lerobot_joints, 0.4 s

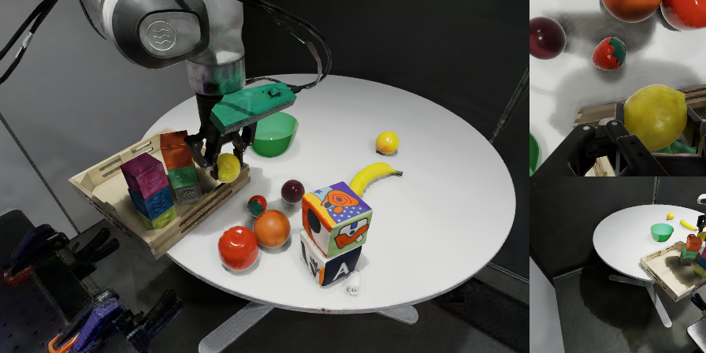R joints -4 14 -7 -137 5 150 -94, 490 -96 125, -1 3 -100, -98 19 2, 54. Camera 190 -448 487, 58 50 -65, 63 -77 -3
{"j1.pos": -4.4, "j2.pos": 14.1, "j3.pos": -6.8, "j4.pos": -137.0, "j5.pos": 5.5, "j6.pos": 150.1, "j7.pos": -94.2, "grip.pos": 61}

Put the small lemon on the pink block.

{"j1.pos": -0.8, "j2.pos": -7.8, "j3.pos": -7.2, "j4.pos": -145.9, "j5.pos": -1.5, "j6.pos": 138.1, "j7.pos": -64.4, "grip.pos": 16}
